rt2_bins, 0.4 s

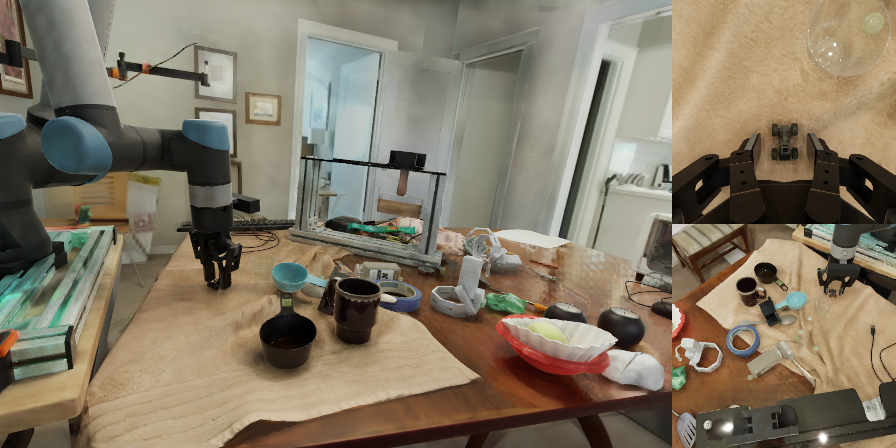R 354 30 29, 6 9 -99, 69 -72 -2, 42. Camera 441 -631 302, 21 95 -22, 98 -20 9

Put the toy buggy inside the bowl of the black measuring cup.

0 128 128 128 127 127 129 252
